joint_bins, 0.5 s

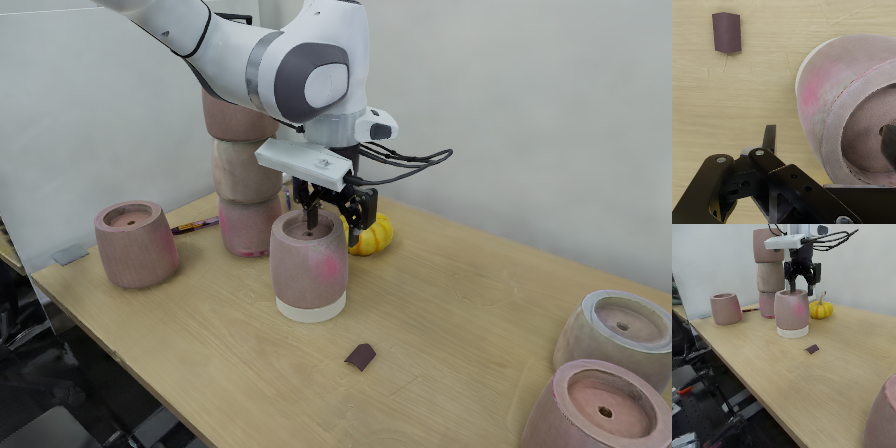R joints 0 5 -2 -123 4 130 -6, 555 -11 169, 1 4 -100, -2 100 4, 77. Camera 76 -368 556, 69 50 -52, 59 -81 0

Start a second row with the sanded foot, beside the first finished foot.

128 128 128 128 128 129 129 221
